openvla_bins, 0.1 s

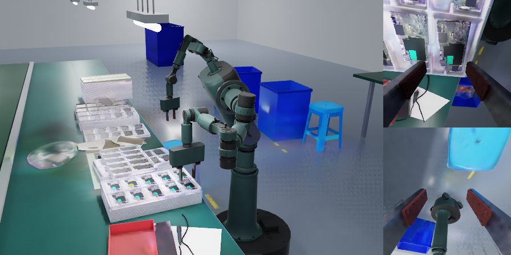R -146 -66 2592, 3 96 27, 70 -21 68, 55. L -19 214 1607, 1 95 33, 88 -16 44, 53. Base. Head 11 62. Camera 871, 0 -94 -34

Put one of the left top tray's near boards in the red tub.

128 128 128 128 128 128 159 127 128 129 129 128 129 158 128 128 128 128 128
